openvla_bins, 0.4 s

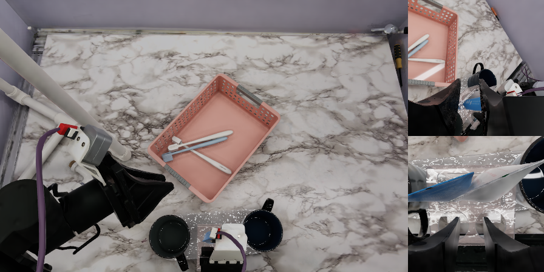R 34 260 617, 0 -41 91, 100 1 0, 30. L -74 75 472, 77 -46 44, 61 32 -73, 24. Camera 756, 0 -34 -94

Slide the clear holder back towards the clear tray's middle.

128 127 128 127 128 128 0 128 128 128 128 128 128 71
